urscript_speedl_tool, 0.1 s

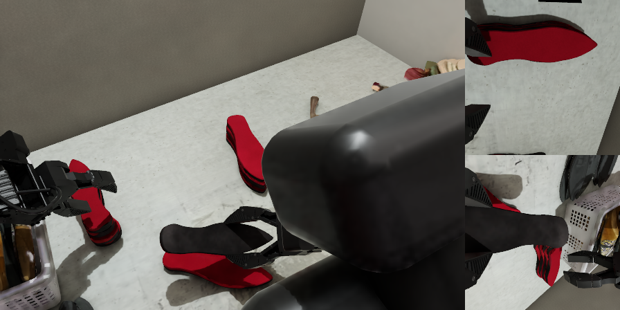R -3 653 378, -81 54 22, -5 -45 89, 59. L -282 629 465, 27 84 47, 80 -47 37, 65. Camera 766, 0 73 68, 100 0 0

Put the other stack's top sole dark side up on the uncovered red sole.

speedl(in_tool([-0.026, -0.036, 0.024, 0.19, -0.46, 0.52]), a=5) # right
rq_move(211) # right
speedl(in_tool([0.034, -0.044, 0.035, 0.42, 0.17, 0.10]), a=5) # left
rq_move(100) # left
